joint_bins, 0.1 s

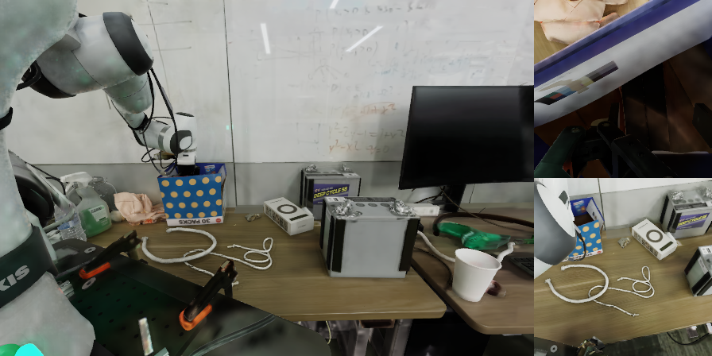R joints 45 76 -18 -59 41 142 101, 655 461 135, 10 25 -96, 99 -2 10, 70. Camera -10 -283 492, 85 43 -31, 44 -90 -1

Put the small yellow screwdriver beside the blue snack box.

129 124 126 126 125 121 129 204
